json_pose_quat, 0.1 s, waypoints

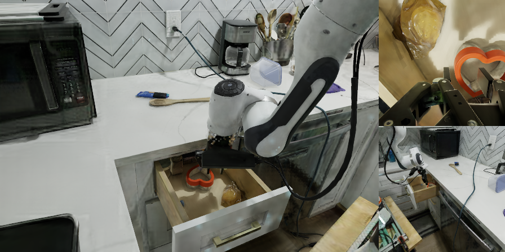R 478 113 -97, 19 -15 -97, 61 80 -1, 41. Camera 43 584 465, 66 -54 -53, -61 -79 4
{"arm": {"position": [0.478, 0.113, -0.097], "rotation": [0.114, 0.317, 0.941, -0.043], "gripper": 0.041}}

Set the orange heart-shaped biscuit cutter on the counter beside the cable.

{"arm": {"position": [0.485, 0.106, -0.113], "rotation": [0.189, 0.294, 0.935, -0.057], "gripper": 0.040}}
